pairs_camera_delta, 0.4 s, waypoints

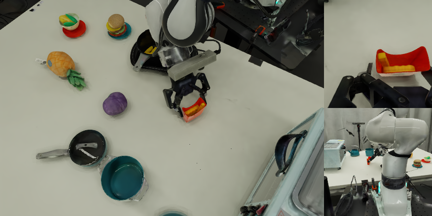R 102 8 702, 35 86 36, -87 44 -21, 85. Camera 665, -1 -45 -89

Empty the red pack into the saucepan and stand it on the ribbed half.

position x=-2 y=+7 z=+3 rotation rx=+0.0 ry=-0.5 rz=+0.2 grip=-54
